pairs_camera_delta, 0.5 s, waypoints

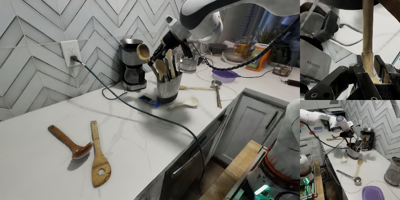R 4 -185 714, -65 57 50, -7 61 -79, 22. Camera 465, 5 -84 -54

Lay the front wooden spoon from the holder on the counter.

position x=-73 y=-122 z=-85 rotation rx=+0.2 ry=+2.1 rz=-3.2 grip=-22
